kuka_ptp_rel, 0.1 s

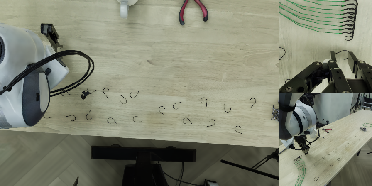R joints 37 56 -21 -89 27 140 95, 649 228 38, 0 1 -100, 100 -1 0, 28. Camera 645 -10 751, -15 2 -99, 1 -100 -2

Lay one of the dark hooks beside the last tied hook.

PTP_REL {A1 0.20, A2 0.39, A3 -0.39, A4 0.37, A5 0.94, A6 -0.36, A7 2.99}
GRIP(0.5)
